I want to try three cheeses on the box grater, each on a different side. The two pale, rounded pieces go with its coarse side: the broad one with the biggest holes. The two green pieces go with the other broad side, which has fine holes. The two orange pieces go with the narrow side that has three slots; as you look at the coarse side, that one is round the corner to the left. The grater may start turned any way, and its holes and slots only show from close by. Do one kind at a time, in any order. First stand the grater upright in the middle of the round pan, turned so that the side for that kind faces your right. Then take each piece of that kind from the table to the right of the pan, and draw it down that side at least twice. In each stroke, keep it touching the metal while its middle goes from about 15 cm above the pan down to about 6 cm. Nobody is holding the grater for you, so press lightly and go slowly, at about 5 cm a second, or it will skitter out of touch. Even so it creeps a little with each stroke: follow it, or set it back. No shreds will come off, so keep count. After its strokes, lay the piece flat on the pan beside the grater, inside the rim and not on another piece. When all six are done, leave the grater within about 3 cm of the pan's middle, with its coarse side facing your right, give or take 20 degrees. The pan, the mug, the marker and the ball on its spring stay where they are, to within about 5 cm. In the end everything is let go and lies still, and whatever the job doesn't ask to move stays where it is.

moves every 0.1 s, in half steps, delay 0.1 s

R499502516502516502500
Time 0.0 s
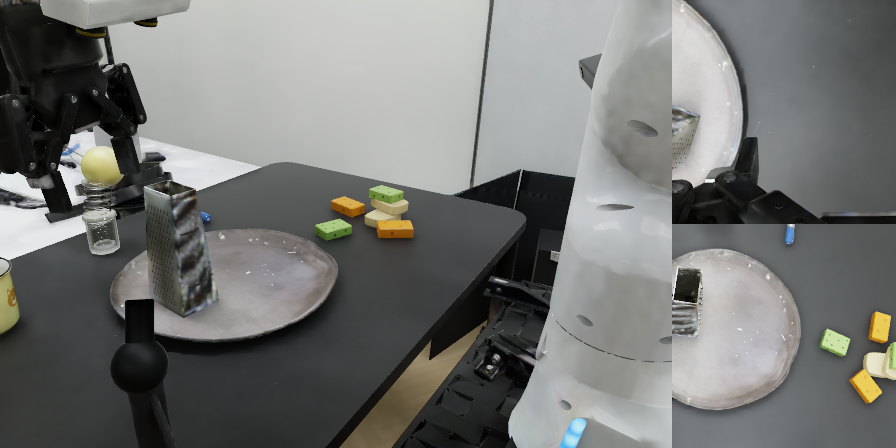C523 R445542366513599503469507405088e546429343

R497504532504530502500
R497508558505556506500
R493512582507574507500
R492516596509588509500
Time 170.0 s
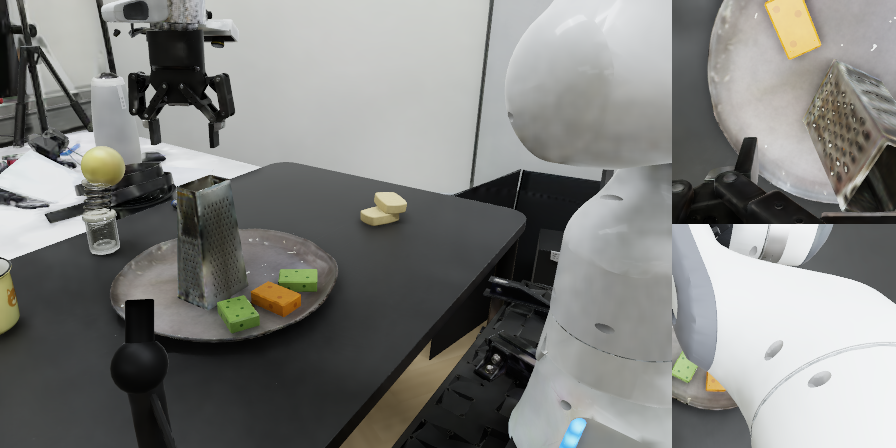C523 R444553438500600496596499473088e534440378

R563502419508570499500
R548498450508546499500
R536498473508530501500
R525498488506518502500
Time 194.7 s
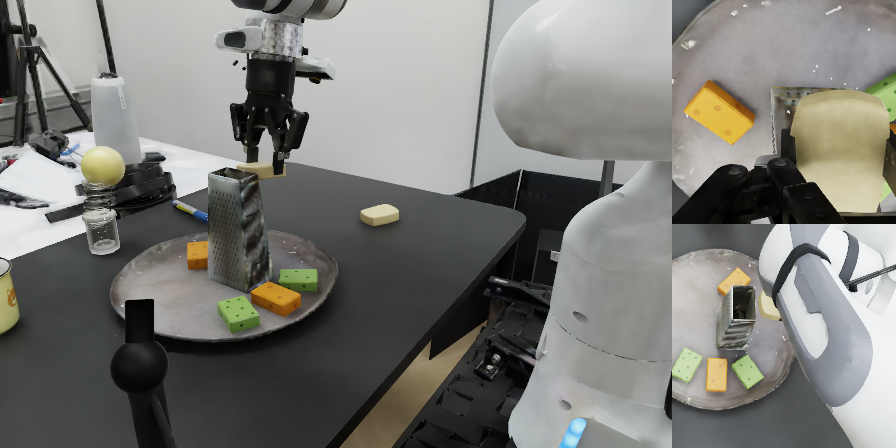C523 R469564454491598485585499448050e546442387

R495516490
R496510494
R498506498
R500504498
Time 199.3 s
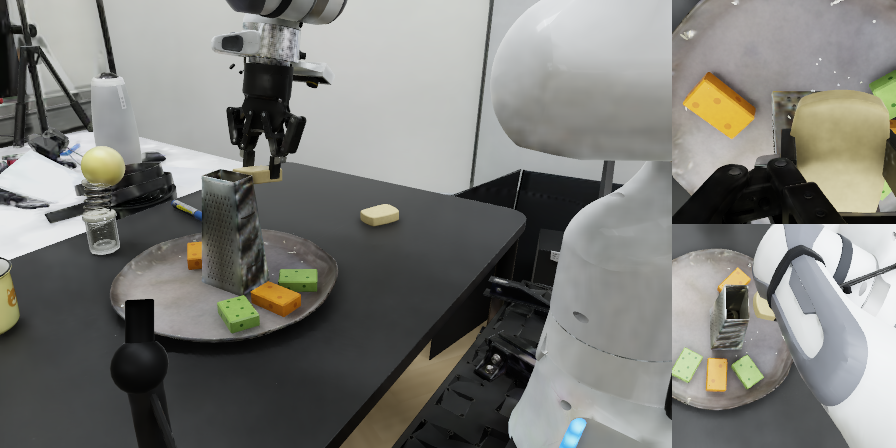C523 R468564453491598484585500448050e546442387

hold
hold
hold
hold
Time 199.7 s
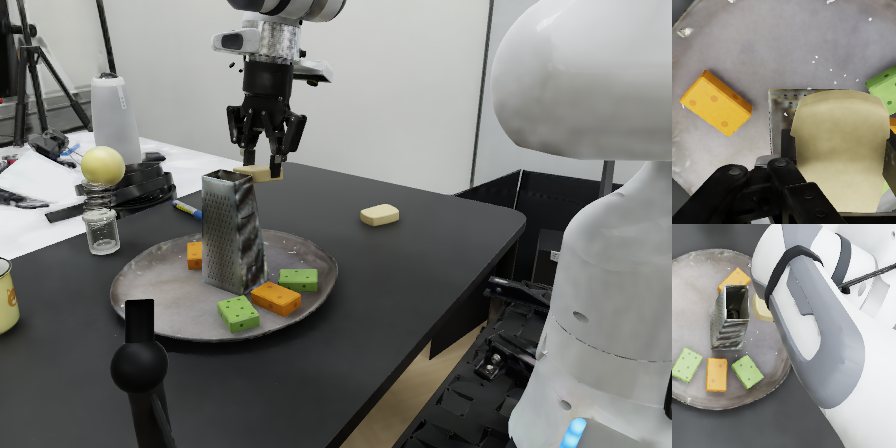C523 R469564452491598484586500448050e546441387

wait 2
R498502502
R498502502
R498502502
R498502502
R498502502
R498502502
R498502502
R498502502
R498502502
R494504498
R490508495500498500490
R487512491
R483516487
R485514489
R489510493
R490508497
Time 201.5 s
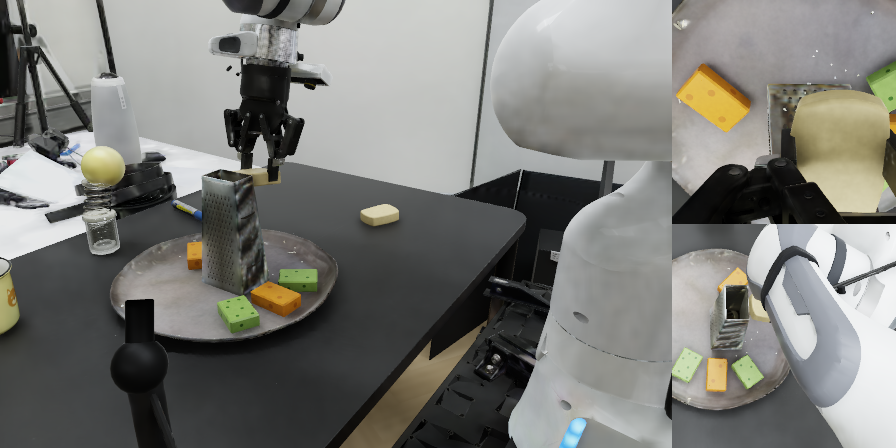C523 R467565451491598483586499449050e546442387

R492506499
R492506501
R494506502
R494516502
R496526502
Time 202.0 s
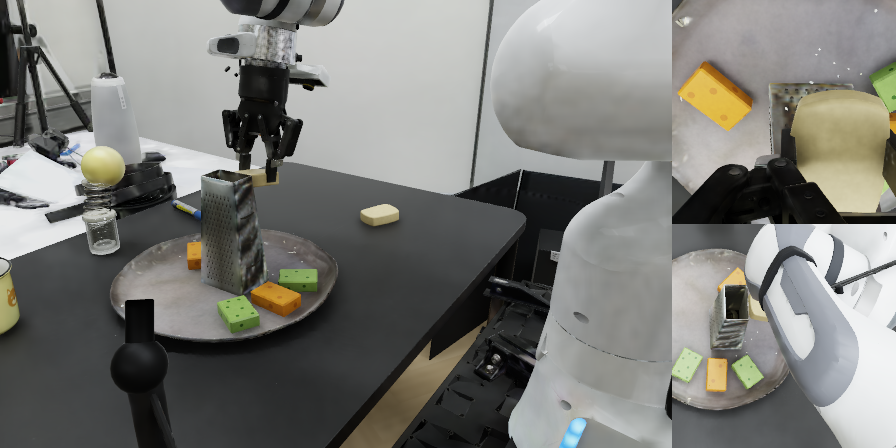C523 R467566451491598484586500449050e546442388

R498534504
R502538506
R503538508
R503538510
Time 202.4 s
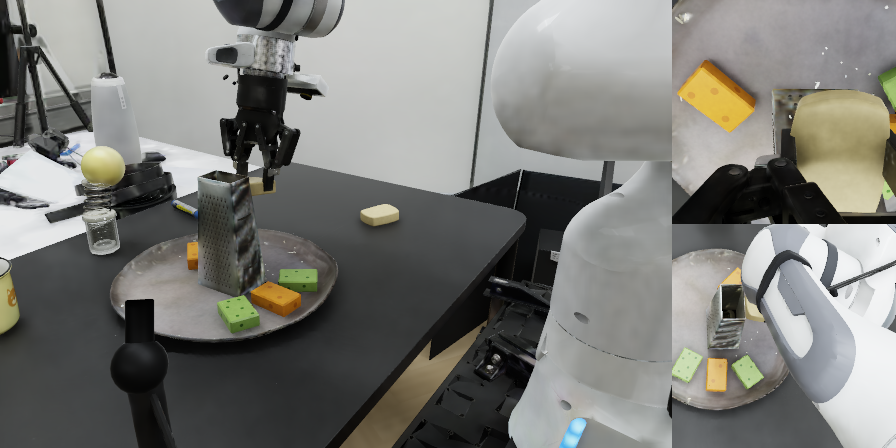C523 R466570450490598483586501450050e545444390

R503538510
R503538510
R503536512
R501536512
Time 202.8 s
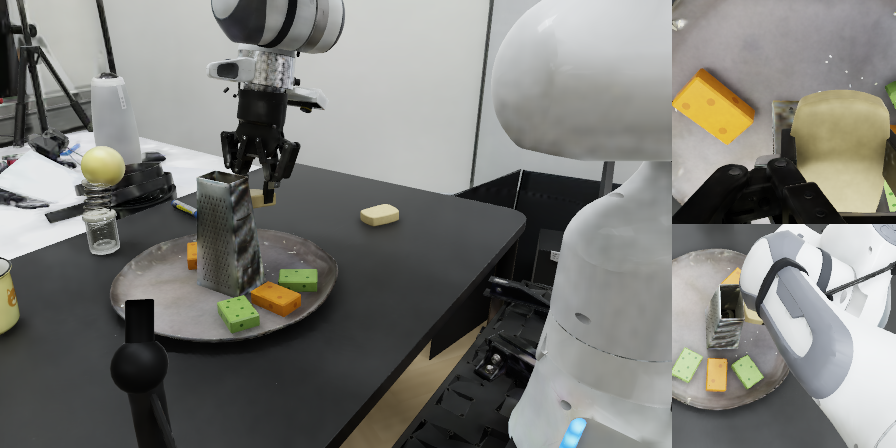C523 R465575450490598483587501450050e544446393

R501536512
R501536512
R501536514
R501536514
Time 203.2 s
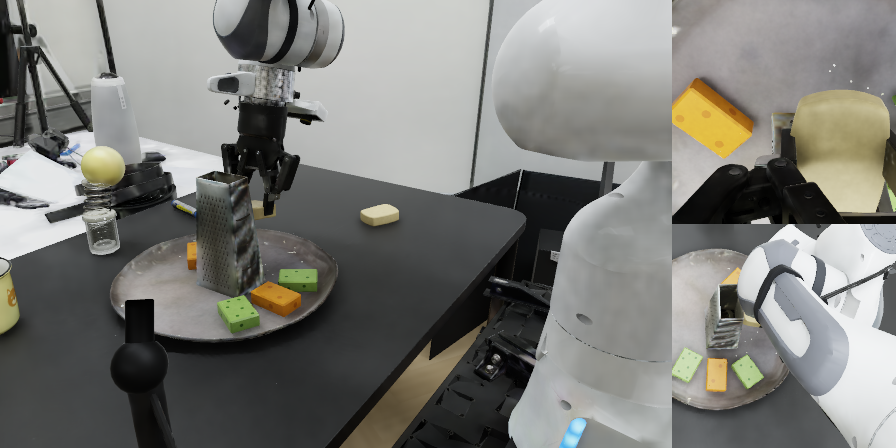C523 R465580450490598483587501450050e544448395

R501536516
R499536516
R499536518
R497536518
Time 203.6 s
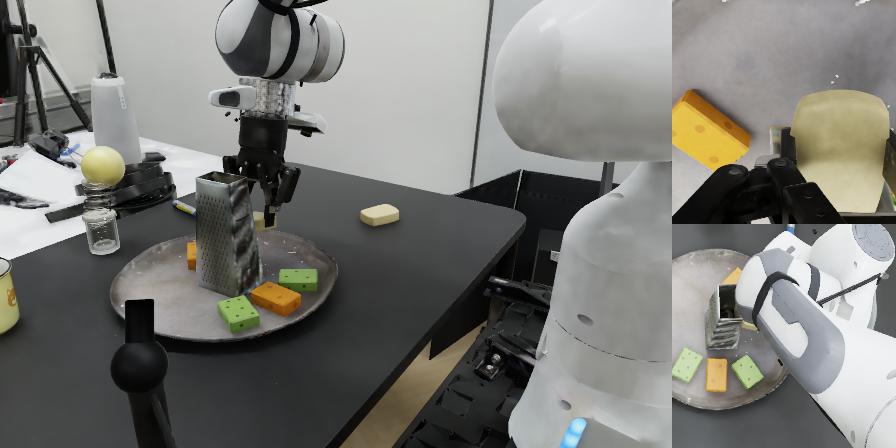C523 R466585450490598483586500450050e543450398

R496536520
R496536520
R500528526
R504520530
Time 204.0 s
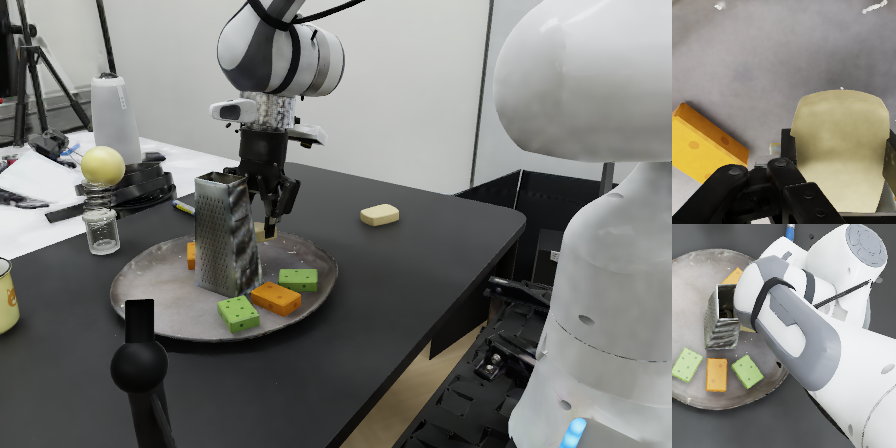C523 R465590450490598483586500450050e542453400

R504510530
R508502527
R512496523
R516494519
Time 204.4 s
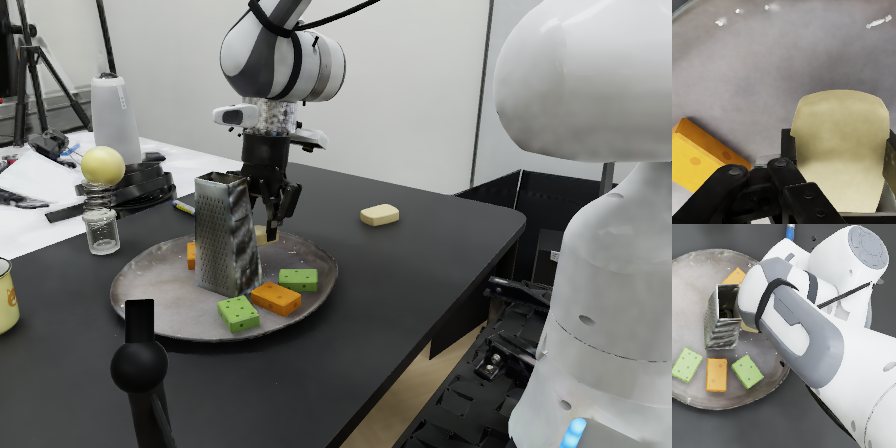C523 R466591452490598483586500449050e542454401

R521492518
R523490516
R521490516
R517490513
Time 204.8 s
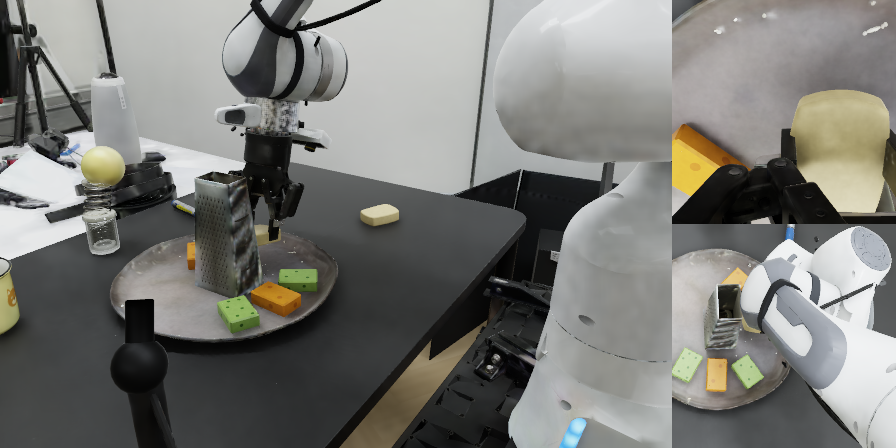C523 R467591453490598483586500448050e542454401

R515490511504496496490
R513490509504496496490
R513490509504496496490
R513490509
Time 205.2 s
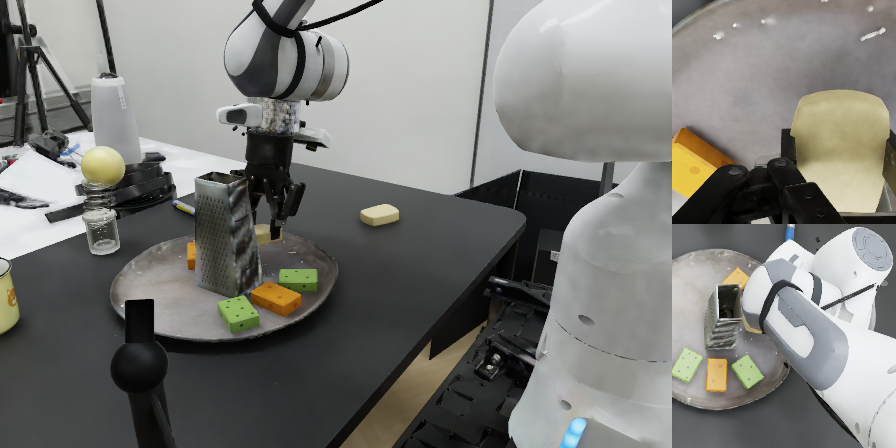C523 R467591454490598484586500449050e543454401

R512492505
R510496501
R506498496
R504500494
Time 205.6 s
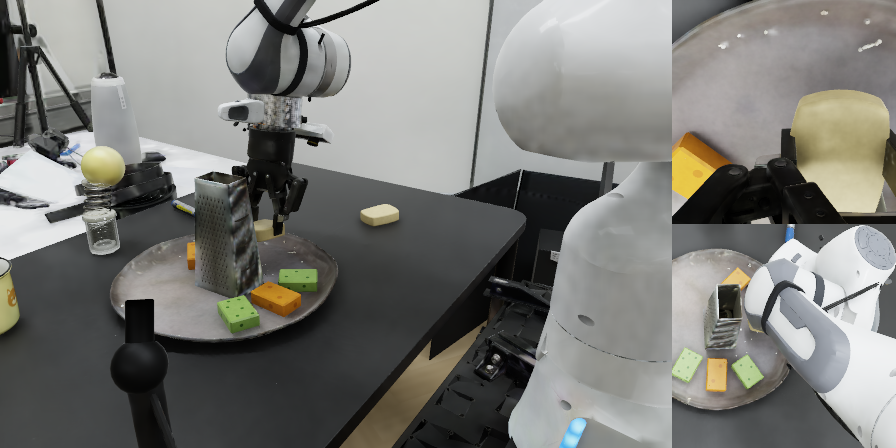C523 R468590455491599486586501450050e543453401

R504502494
R502502496
hold
hold
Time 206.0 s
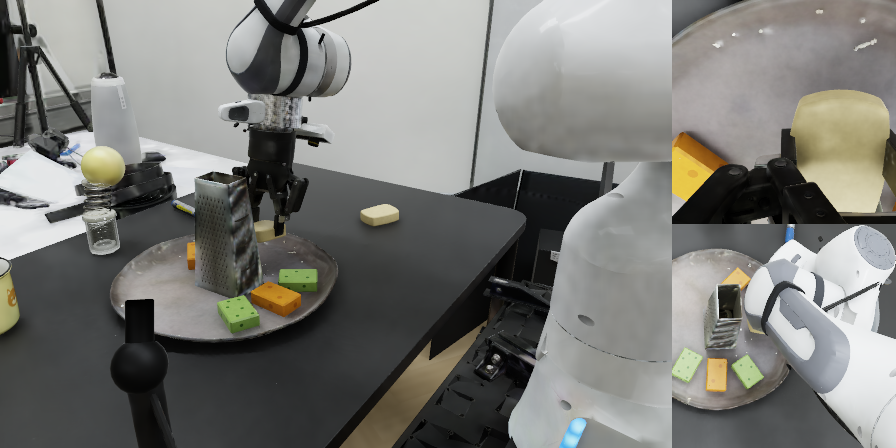C523 R469590455491598485586500450050e543453401

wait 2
R487498507504500496490
R475498516511500493490
R449504530521500488490
R426508542532500482490
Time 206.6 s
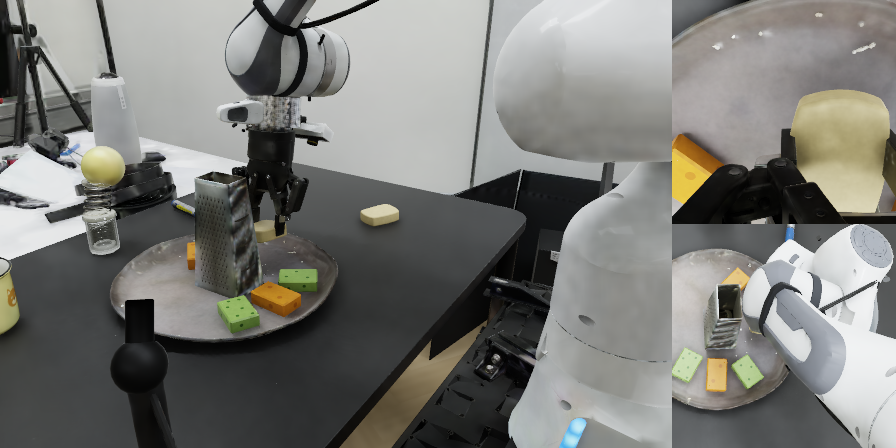C523 R468590456495599489587499451050e540453400

R427528538525502488490
R437548531516502495490
R458560525506504500490
R474568528502506504490
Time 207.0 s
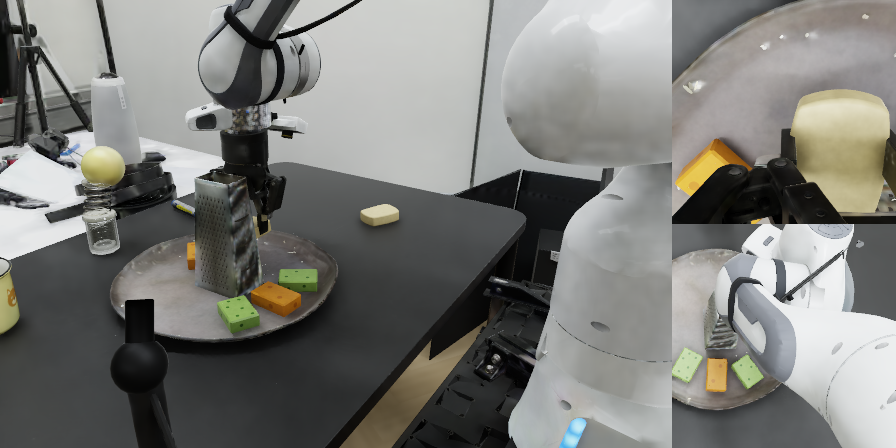C523 R461592458502600499588498453050e533455399

R478564526502506504490
R476560522502506504490
R473544516502504504490
R471532510502504504490
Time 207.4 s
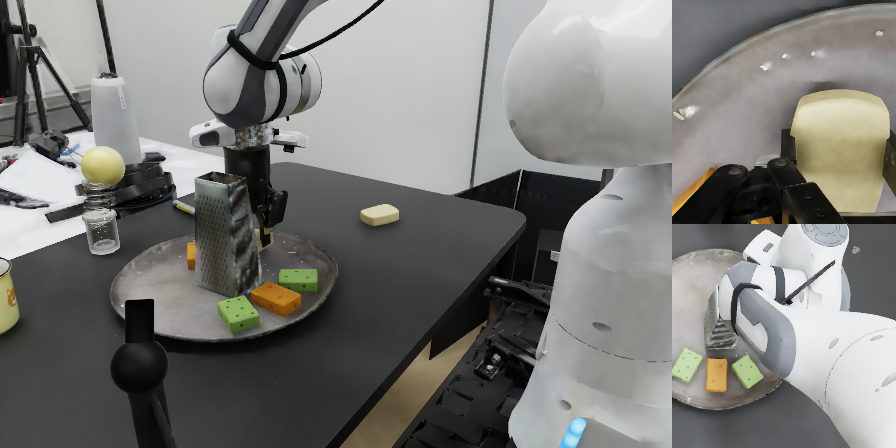C523 R463598459502600499588497453050e532458401

R473522510502504504490
R475518510502504504490
R477518510502506504490
R477518510502506504490
R477518510502504504490
R475518510502504504490
R475518510502504504514
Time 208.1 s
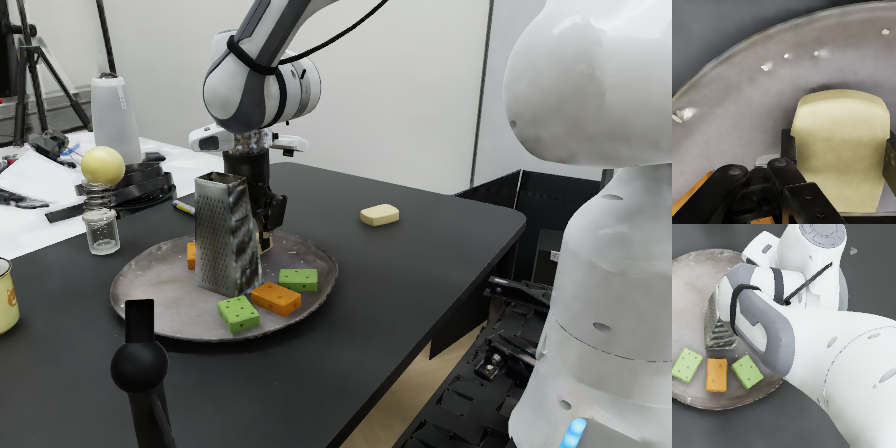C523 R462599459502600499588498452050e531460402

R479518510502504504514
R485514507502502502514
R492510505502502502509
R496504504
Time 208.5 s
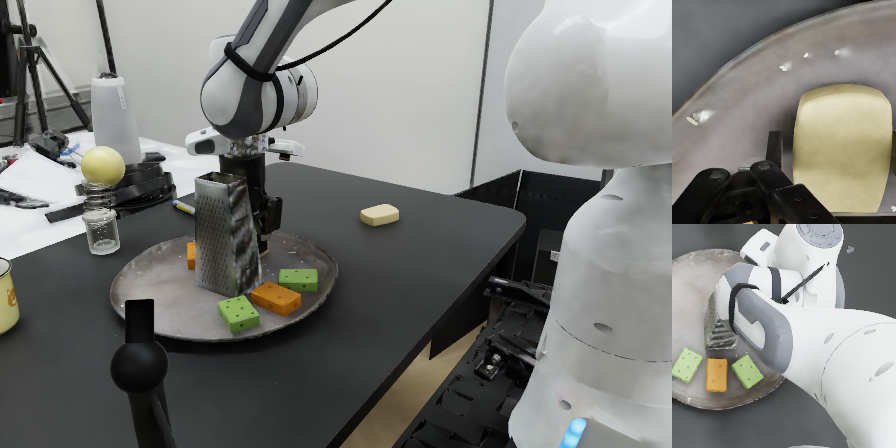C523 R459601460500600500587500451064e530461403

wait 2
R502496498
R502496498
R502496498
R502496498
R502496498
R502496498
R502498498
R502498498
R502498498
R502498498
R502498498
R502498498
R502498498
R502498498
R502498498
R502498498
R502498496
R502498496
R502500496
hold
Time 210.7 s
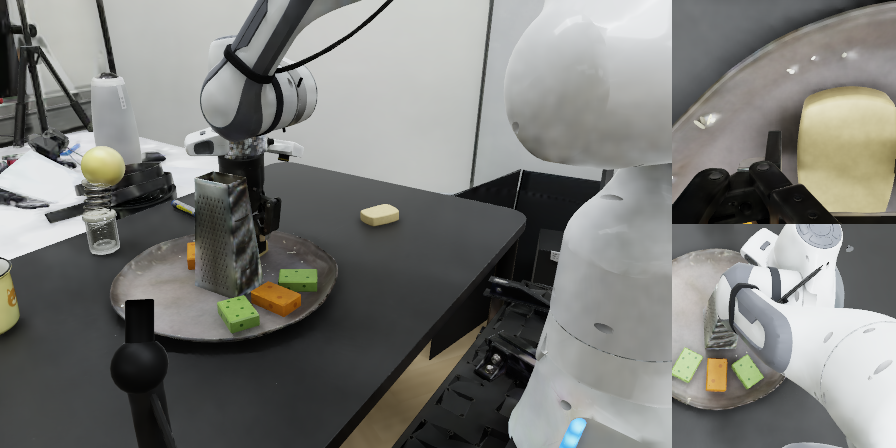C523 R459601461500600500587500451064e530462403

hold
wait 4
R502484500
R502468498
R512440505
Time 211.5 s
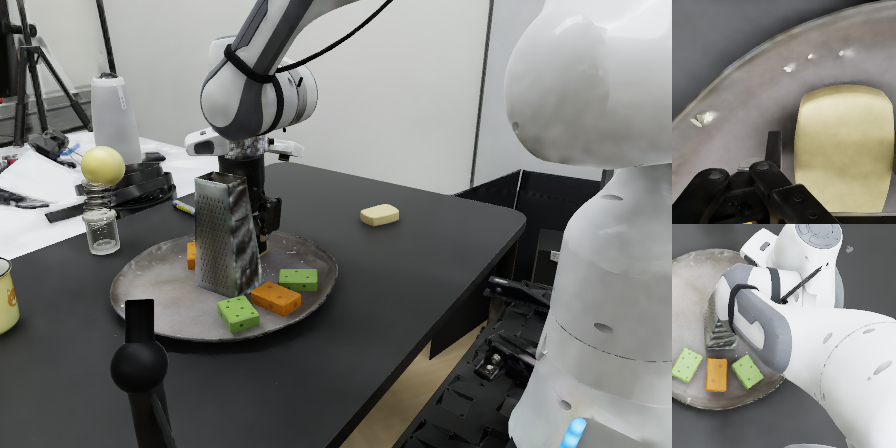C523 R459600461500600501587501451064e531460402

R523418510
R555422535494504500500
R582434559492506499500
R612460577492514501512
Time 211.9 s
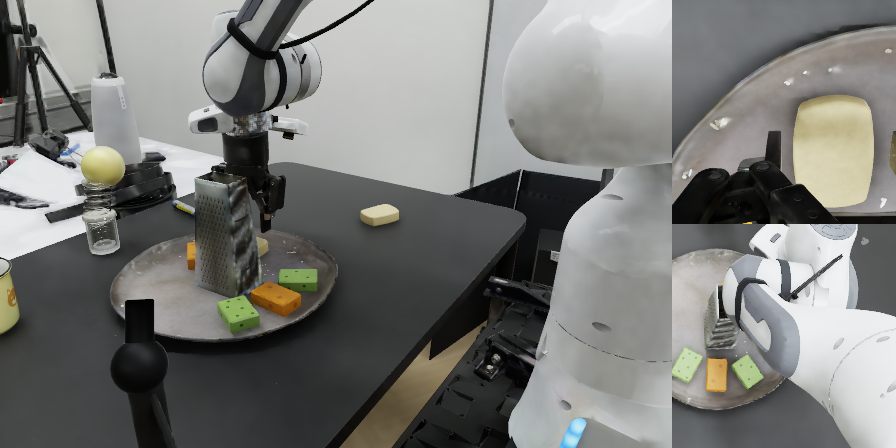C523 R464589467501600503586501448064e535456400

R627482587492520501512
R635500587492526503509
R636508585492528503500
R632510585492530503500
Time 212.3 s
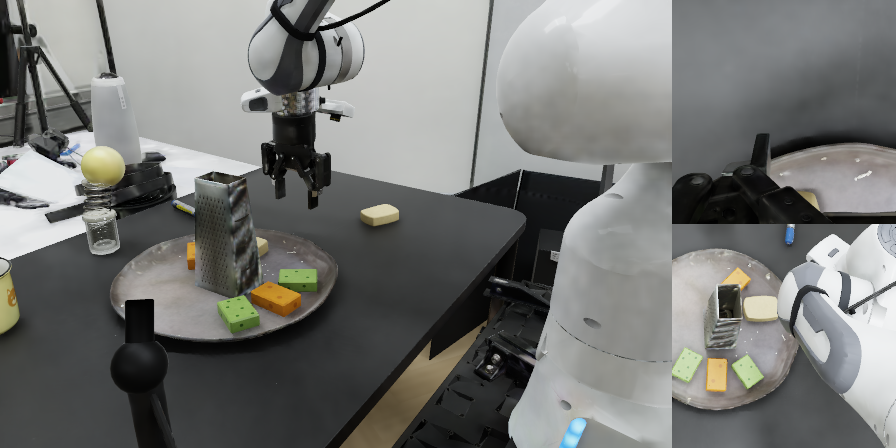C523 R487587481502600503577500437076e543454401

R625510588492530505500
R623512592494530505500
R621516596492530505500
R607534589492526505500
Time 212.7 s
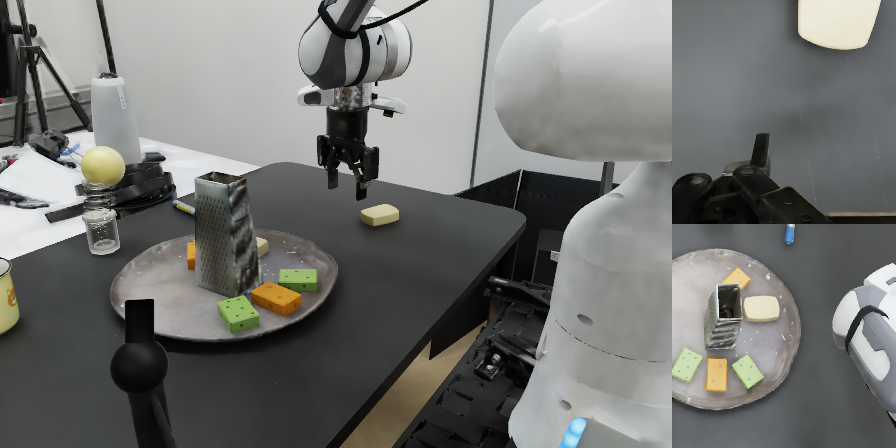C523 R509587494503600503564500423076e549455404

R592550584491522507500
R557562563491512507500
R530566547491504507500
R504562526493500507500
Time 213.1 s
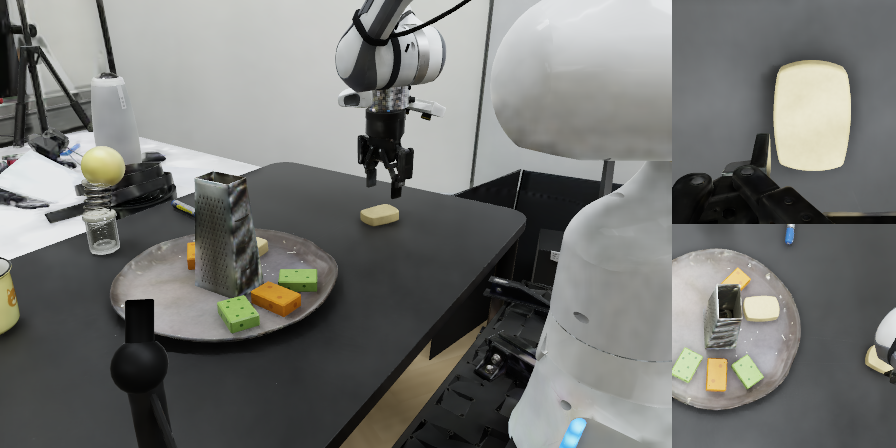C523 R524592502503600502556500417076e554460408

R491556515493498507500
R487540513495496508500
R487528515497496508500
R489518517498496506500
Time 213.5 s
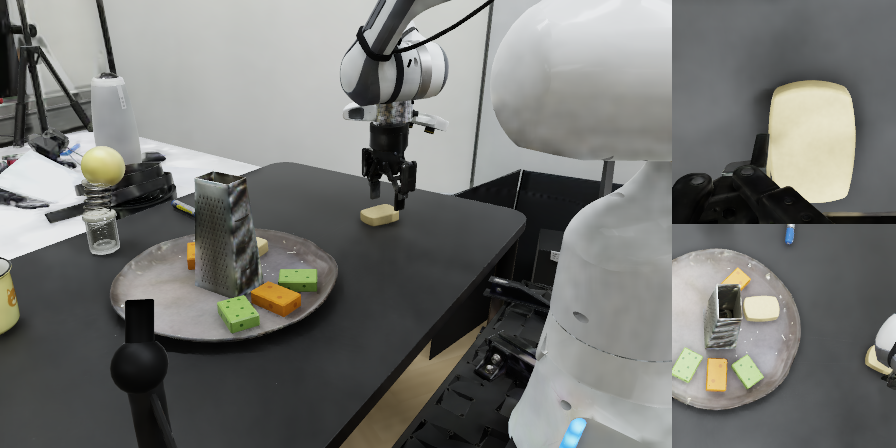C523 R524597502503600500555499417076e554463411

R489514517498496506500
R489514517498496506500
R489516515498496506500
R489516513498498506500
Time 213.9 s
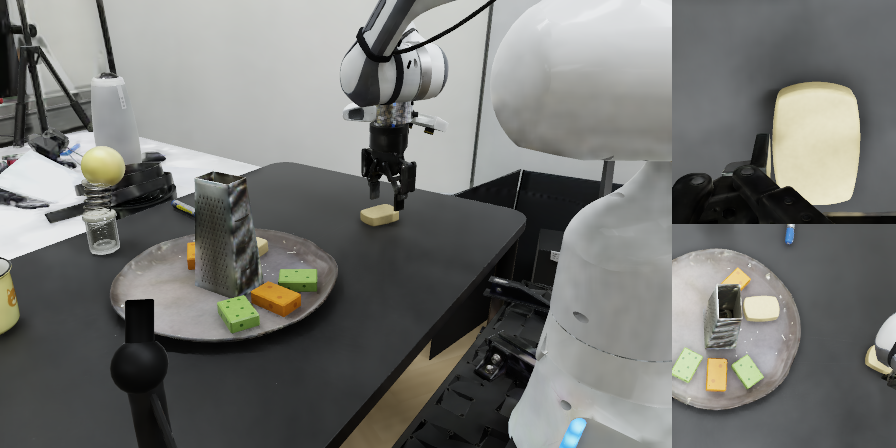C523 R524598503502600501556499417076e554464411

R491512509
R494508505
R496502500
R498496498
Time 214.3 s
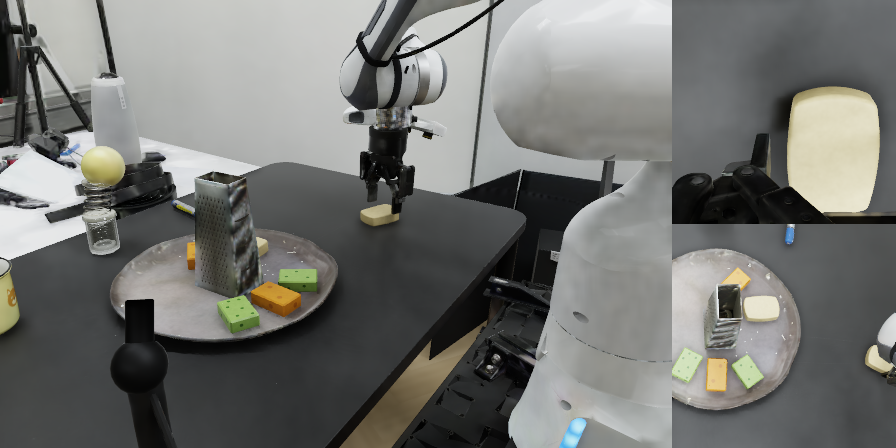C523 R523600505500600500556500417076e554466413

R498494496
R500494494
R500496494
R502496494
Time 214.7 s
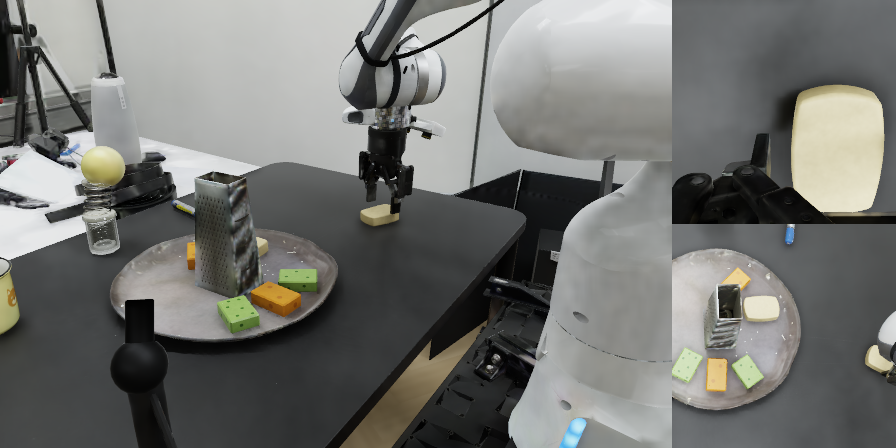C523 R523600505500600500556500417076e554467413

R502496496
R502496496
R502496496
R502496496
R502496496
R502496496
R502496496
R502498496
R502498496
R502500496
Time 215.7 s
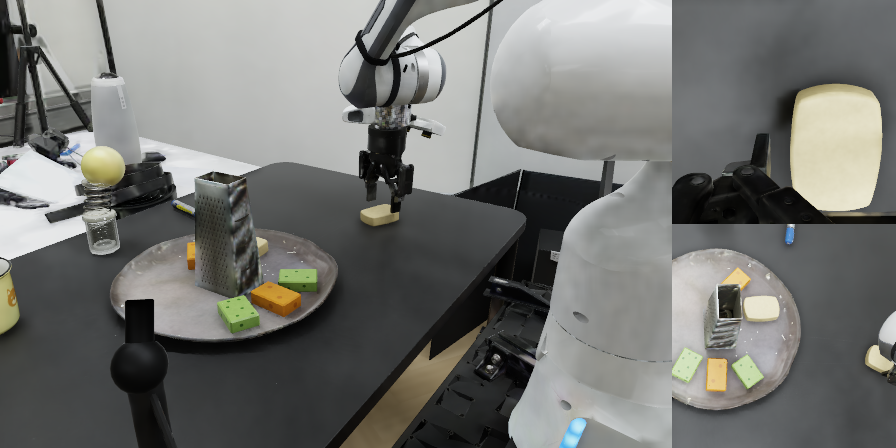C523 R523599505500600500557500417076e554466413

R502500496
R502500496
hold
hold
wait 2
